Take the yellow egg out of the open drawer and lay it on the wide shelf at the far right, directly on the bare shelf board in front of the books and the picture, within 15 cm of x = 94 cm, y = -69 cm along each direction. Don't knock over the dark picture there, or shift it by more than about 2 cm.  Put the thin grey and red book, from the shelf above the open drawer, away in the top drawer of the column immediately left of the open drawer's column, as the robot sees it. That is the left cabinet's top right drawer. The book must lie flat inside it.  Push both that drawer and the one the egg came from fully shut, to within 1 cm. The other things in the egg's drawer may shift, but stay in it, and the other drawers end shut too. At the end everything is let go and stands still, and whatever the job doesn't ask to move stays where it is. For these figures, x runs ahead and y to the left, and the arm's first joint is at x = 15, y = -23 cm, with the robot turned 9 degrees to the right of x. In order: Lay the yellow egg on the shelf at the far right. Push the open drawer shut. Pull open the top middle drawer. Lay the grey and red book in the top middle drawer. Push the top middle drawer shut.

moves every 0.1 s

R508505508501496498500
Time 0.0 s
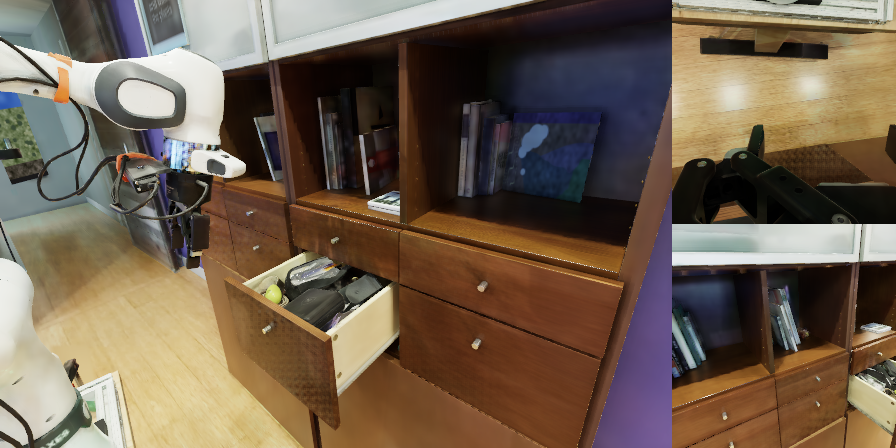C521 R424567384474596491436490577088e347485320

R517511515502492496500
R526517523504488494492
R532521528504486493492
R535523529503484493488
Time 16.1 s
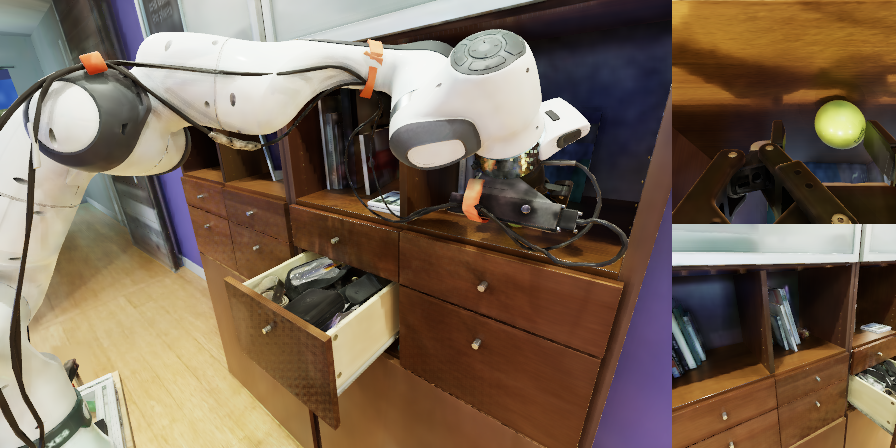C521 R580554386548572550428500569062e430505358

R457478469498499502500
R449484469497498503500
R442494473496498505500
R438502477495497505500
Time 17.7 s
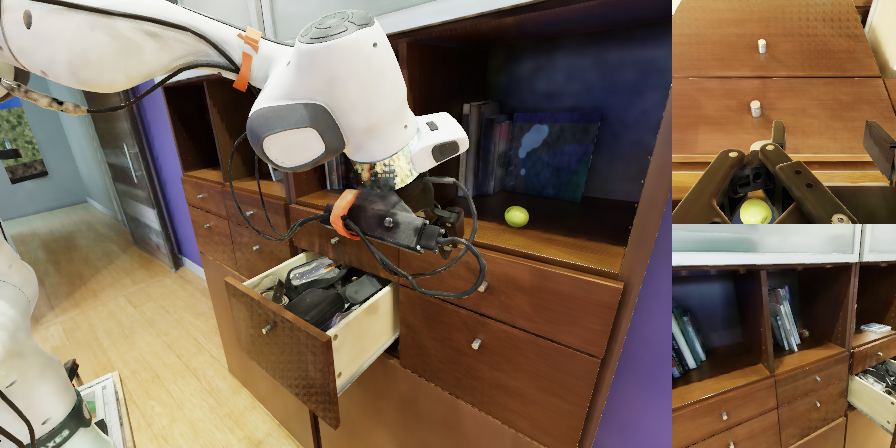C521 R531561367536586537428501569059e391481341

R441523495496499505495
R442522495497499505500
R443522495497500504500
R443522494496500504500
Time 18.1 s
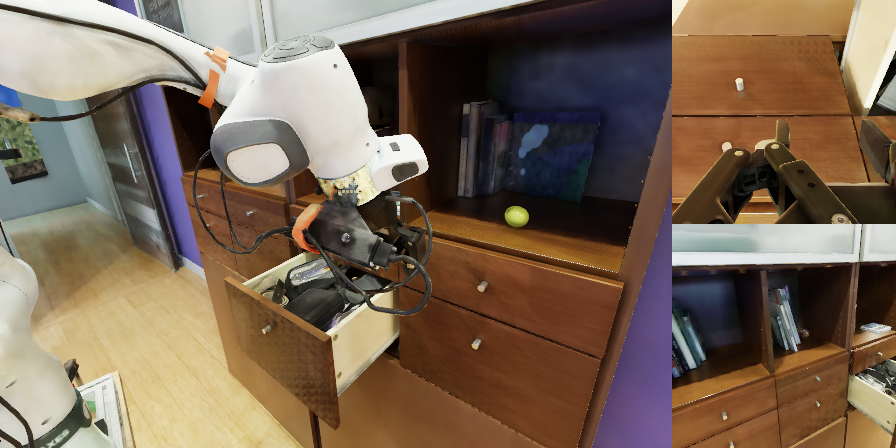C521 R517567366532589533427500568056e383479336

R443523492496500504500
R443522491496500504500
R444522490496500504500
R444522490496501504500
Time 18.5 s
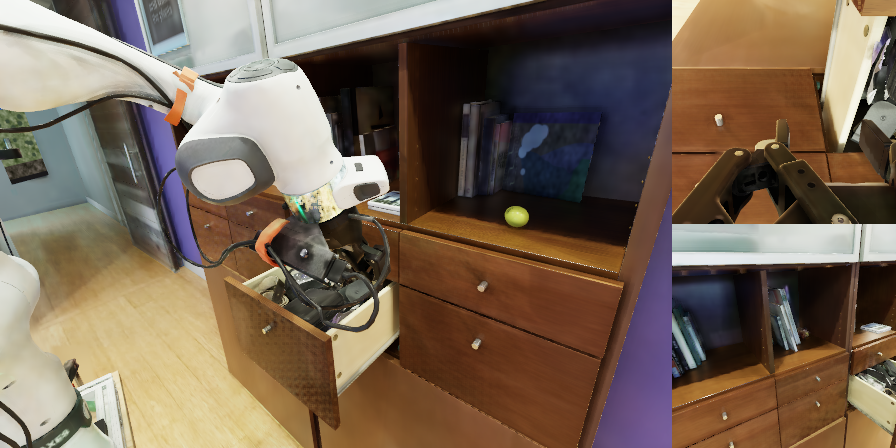C521 R504573365527592530427500568056e374479332

R445523491495501504495
R445524492495501504495
R447526494495500503495
R448527495496500503500
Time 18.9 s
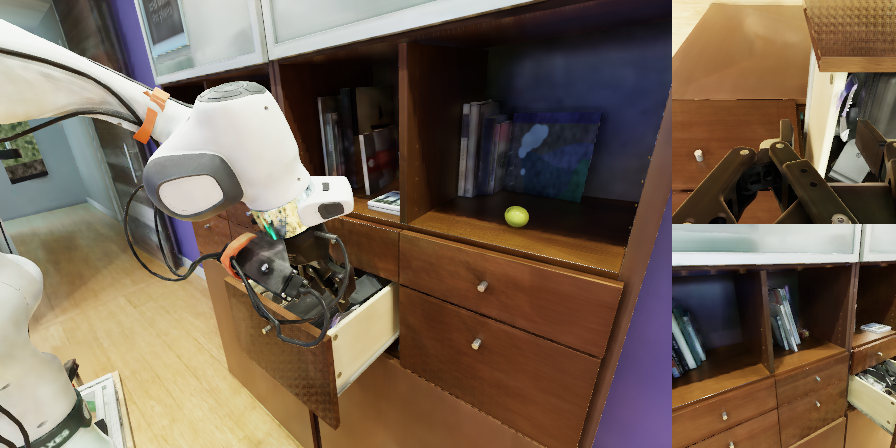C521 R491580364523594525427500568051e366480329

R451530497496501503500
R452531498496501503500
R455533501495501503500
R457535502495501503500
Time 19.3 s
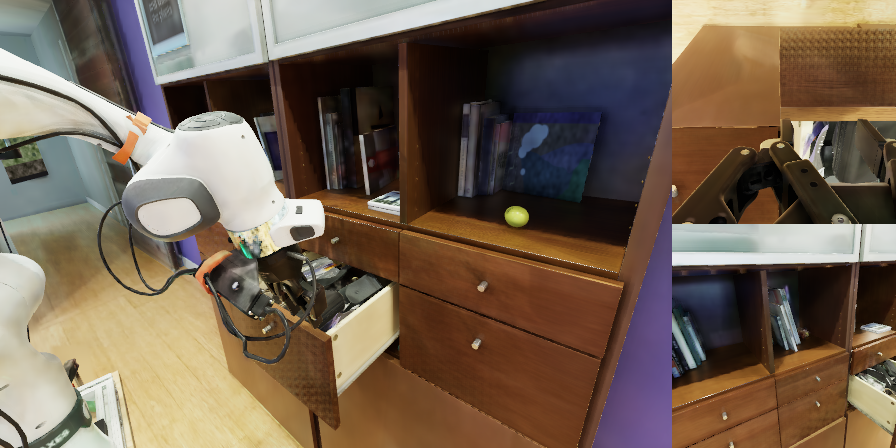C521 R479589366519596522427499568051e361480329

R460536504495501503500
R462537505496501503500
R467537509496500503500
R470537512496500503500
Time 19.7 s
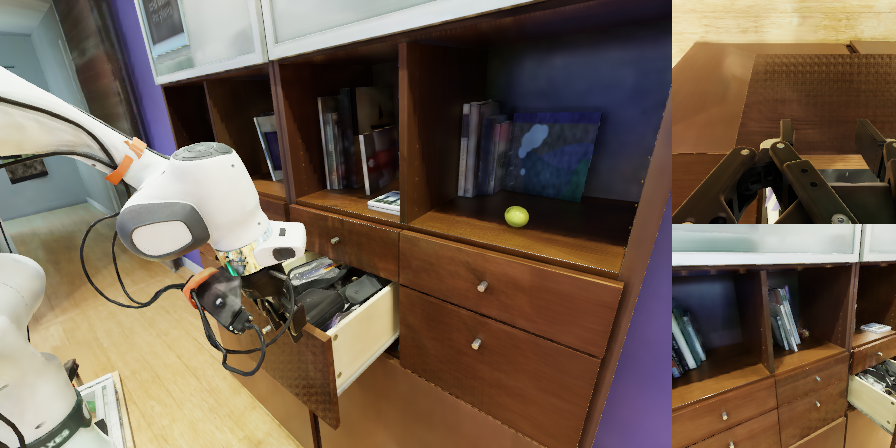C521 R470599369516597518427499568051e360480330

R484530517496500502500
R497523521497501502500
R510515525499501500500
R519511528
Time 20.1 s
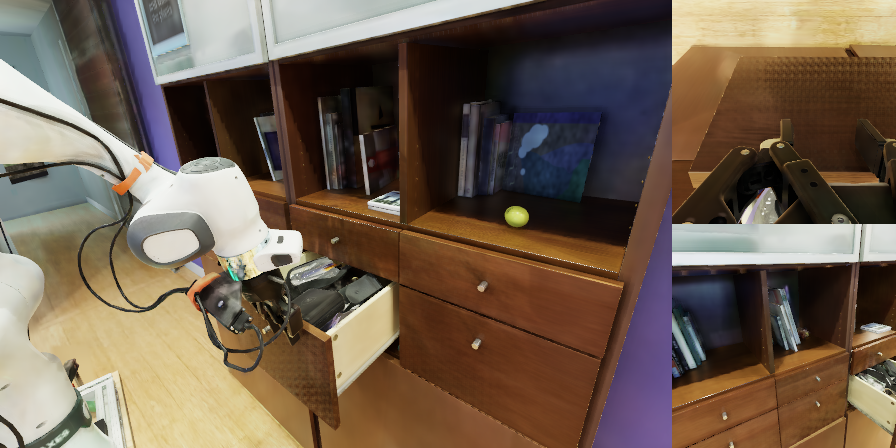C521 R469604375516597516427501568051e365479333

R526507531502500499500
R532505536504500498500
R537504541505500496500
R539504542506500496500
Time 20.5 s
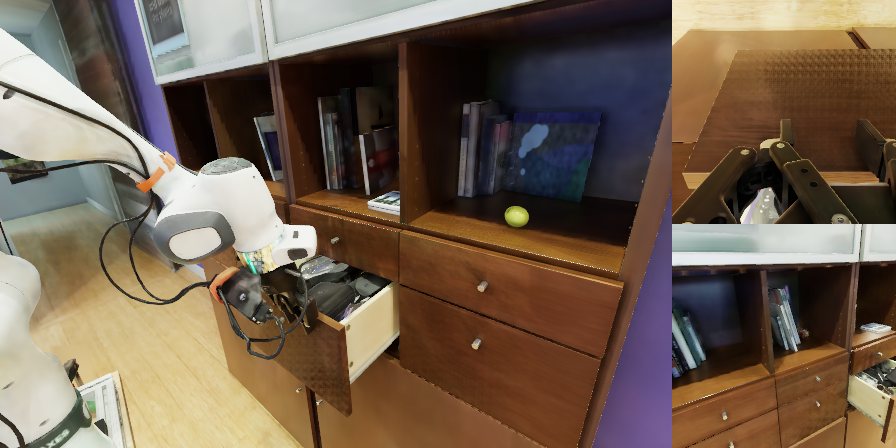C521 R476605384520596520428501569051e373479337

R539503542506499496500
R540503540505499496500
R540503539505498495500
R541503538505498495500
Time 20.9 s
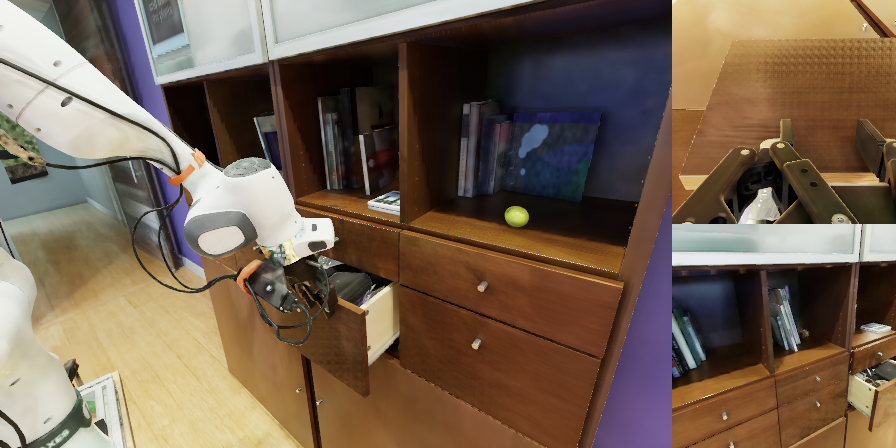C521 R486605395524594525428500570051e383479343

R541503538505498495500
R541503538505499495500
R540503537504499495500
R537502534503499495500
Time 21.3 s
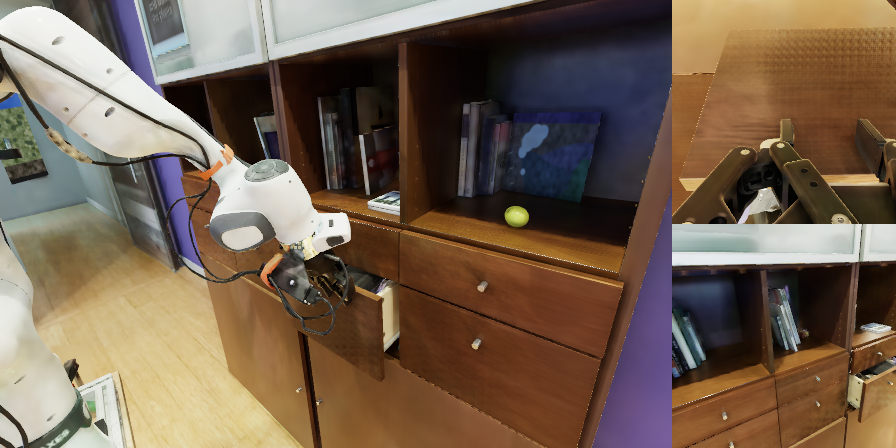C521 R495605405528591531428499570051e391481350

R532502529503498495500
R524502520502498496500
R520502516501499497500
R517502513501499497500
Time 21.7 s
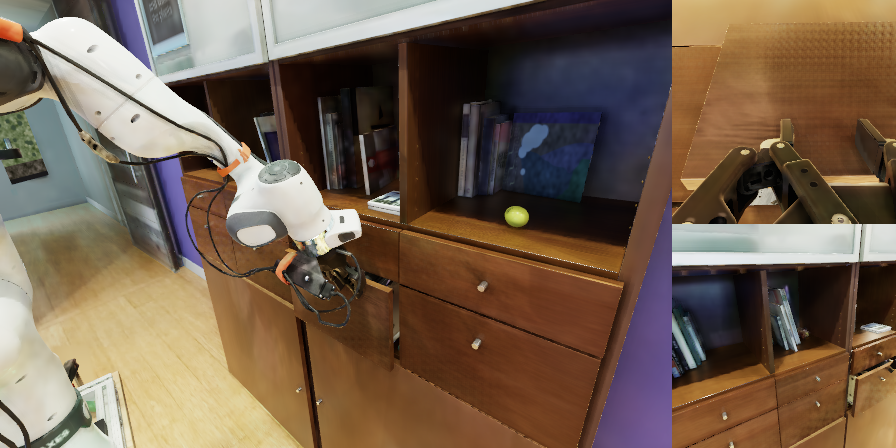C521 R501605411531589533428499569051e396483355

R516502513
R515502512
R515502511501499498500
R514502511
